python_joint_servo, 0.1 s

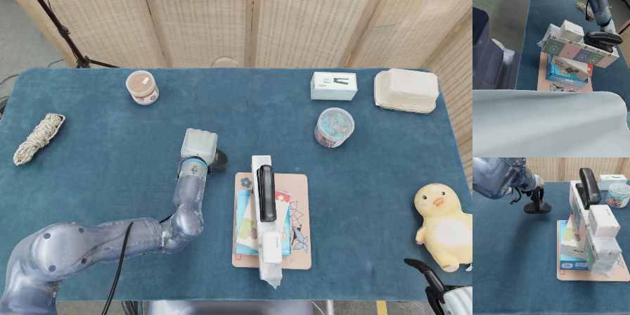R joints -7 -52 -10 -103 -110 96 4, 204 -338 225, 25 77 -59, 92 1 40, 104, tips -34 66 138, -40 155 144, -43 71 94, -50 77 71, -59 81 52. L joints -87 -100 -13 -64 -18 52 66, 523 59 58, 1 -11 -99, 100 -3 1, 55, tips -12 85 129, -1 129 152, 13 75 101, 26 80 83, 41 83 71. Camera 230 -24 836, 36 1 -93, 2 -100 -1
right.servo_j([-0.119, -0.902, -0.174, -1.805, -1.926, 1.677, 0.076])
right.gripper.move(0.104)
right.move_thumb(-0.034, 0.066, 0.138)
right.move_index(-0.040, 0.155, 0.144)
right.move_middle(-0.043, 0.071, 0.094)
right.move_ring(-0.050, 0.077, 0.071)
right.move_little(-0.059, 0.081, 0.052)
left.servo_j([-1.524, -1.740, -0.219, -1.126, -0.320, 0.913, 1.157])
left.gripper.move(0.055)
left.move_thumb(-0.012, 0.085, 0.129)
left.move_index(-0.001, 0.129, 0.152)
left.move_middle(0.013, 0.075, 0.101)
left.move_ring(0.026, 0.080, 0.083)
left.move_little(0.041, 0.083, 0.071)

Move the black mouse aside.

left.servo_j([-1.542, -1.876, -0.223, -0.921, -0.353, 0.863, 1.158])
left.gripper.move(0.035)
